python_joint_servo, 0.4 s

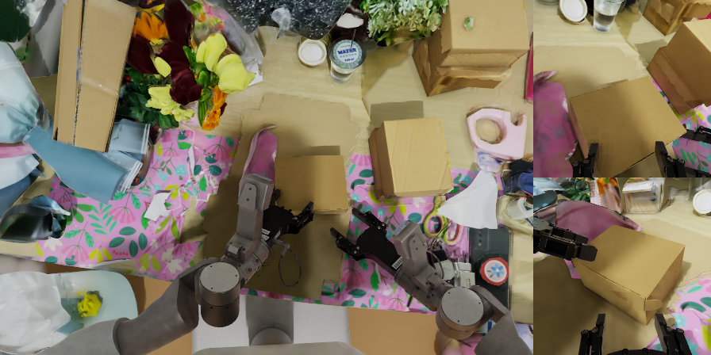R joints -53 59 -3 -124 37 -8 5, 284 -163 55, 67 62 -40, 62 -77 -15, 56. L joints -8 28 60 -129 -62 32 52, 326 -53 99, 63 -53 -57, -44 -85 30, 65. Camera 160 4 973, 24 -1 -97, -5 -100 0
right.servo_j([-0.926, 1.028, -0.061, -2.156, 0.640, -0.137, 0.093])
right.gripper.move(0.056)
left.servo_j([-0.138, 0.489, 1.039, -2.249, -1.087, 0.558, 0.907])
left.gripper.move(0.065)

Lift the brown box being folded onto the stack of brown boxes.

right.servo_j([-0.841, 1.058, -0.105, -2.153, 0.538, -0.047, 0.055])
right.gripper.move(0.070)
left.servo_j([-0.194, 0.744, 1.148, -2.309, -0.841, 0.497, 0.635])
left.gripper.move(0.070)
